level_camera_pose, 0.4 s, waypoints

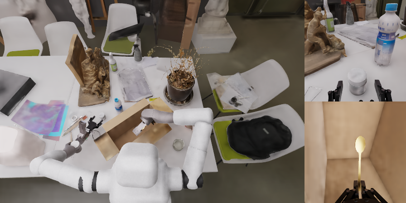R 5 1144 532, 7 93 35, -69 -21 69, 5. L -419 1233 578, 42 17 89, 90 0 -43, 66. Camera 1305, 1 86 52, 100 -1 0
R501786383507593535431479569005 L395808394542517589590500457066

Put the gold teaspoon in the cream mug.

R518760388500576565420461545000
